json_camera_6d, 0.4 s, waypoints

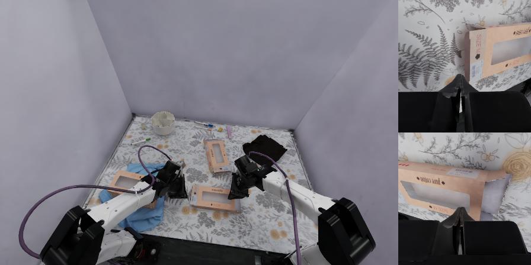R 145 298 739, -34 50 80, 92 35 18, 0. L -63 294 739, 44 34 83, 90 -19 -39, 0. Camera 805, 3 -66 -75
{"right": {"position": [0.145, 0.298, 0.739], "rotation": [0.184, -0.795, 0.579, 0.921, 0.345, 0.180], "gripper": 0.000}, "left": {"position": [-0.063, 0.294, 0.739], "rotation": [-0.027, -0.919, 0.393, 0.899, -0.194, -0.393], "gripper": 0.000}}

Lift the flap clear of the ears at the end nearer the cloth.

{"right": {"position": [0.140, 0.290, 0.736], "rotation": [0.163, -0.802, 0.574, 0.910, 0.347, 0.225], "gripper": 0.000}, "left": {"position": [-0.065, 0.292, 0.743], "rotation": [-0.037, -0.922, 0.385, 0.905, -0.194, -0.379], "gripper": 0.000}}
